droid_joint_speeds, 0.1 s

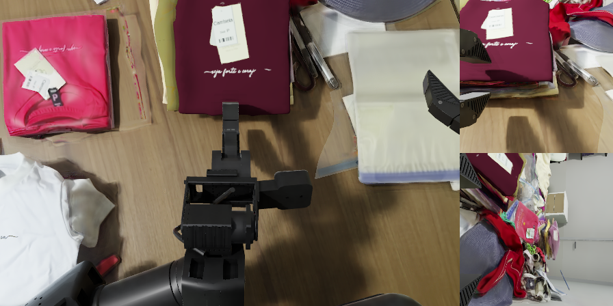R joints 31 -9 -53 -160 -38 55 32, 379 -337 226, 93 27 -26, 28 -96 0, 108. L joints -29 25 -75 -129 -100 63 -84, 402 -22 83, 77 -21 -60, -58 16 -80, 42. Camera 190 39 860, 20 -5 -98, -27 -96 0

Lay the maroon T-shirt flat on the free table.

[0.00, 0.00, 0.00, 0.00, 0.00, 0.00, 0.00, 0.00, 0.02, 0.01, -0.01, 0.10, 0.16, 0.02, 0.21, 0.62]
